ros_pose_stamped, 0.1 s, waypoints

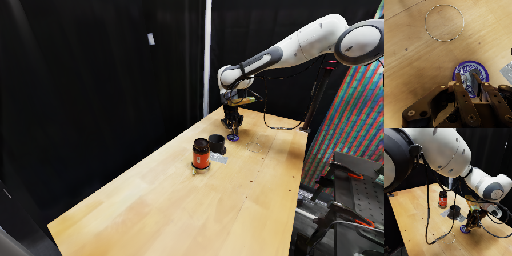R 648 -44 31, -39 19 -90, 46 89 -1, 19. Camera 359 656 478, 56 -66 -50, -77 -64 -1
pose: {position: {x: 0.6478, y: -0.0437, z: 0.0305}, orientation: {x: -0.234, y: -0.947, z: -0.049, w: 0.216}}
gripper: {position: 0.0187}

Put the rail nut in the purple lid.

pose: {position: {x: 0.6474, y: -0.0432, z: 0.0404}, orientation: {x: -0.235, y: -0.947, z: -0.051, w: 0.212}}
gripper: {position: 0.0186}
